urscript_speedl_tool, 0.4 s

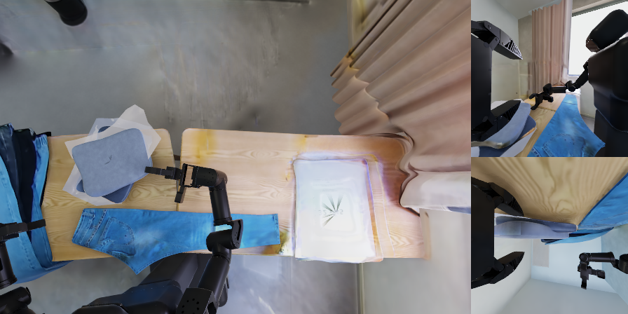R -399 1118 73, -99 6 15, -6 -100 1, 85. L -676 877 -126, 96 10 26, -10 99 -3, 94. Camera 1196, 0 99 12, 100 0 0

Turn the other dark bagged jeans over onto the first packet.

speedl(in_tool([0.001, 0.038, -0.145, 0.05, 0.00, 0.02]), a=5) # right
rq_move(21) # right
speedl(in_tool([0.000, 0.000, 0.000, 0.00, 0.00, 0.00]), a=5) # left
rq_move(0) # left
